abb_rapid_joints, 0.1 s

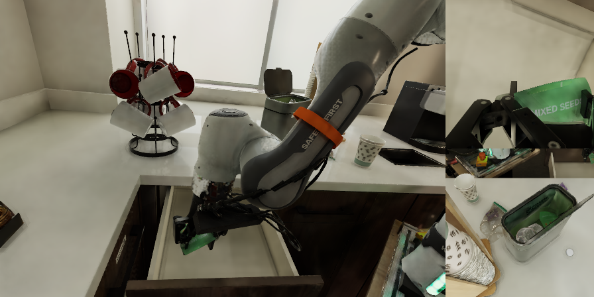R joints 31 28 11 -122 -4 156 65, 440 409 -57, 3 12 -99, 36 93 12, 64. Camera 167 660 394, 61 -67 -43, -70 -71 11
MoveAbsJ [30.9,28.5,10.7,-121.9,-4.4,156.0,64.6], vmax, fine, tool0;
g_MoveTo 63.5;

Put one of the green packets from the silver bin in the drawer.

MoveAbsJ [34.9,38.5,7.3,-117.1,-6.6,161.7,67.8], vmax, fine, tool0;
g_MoveTo 24.0;
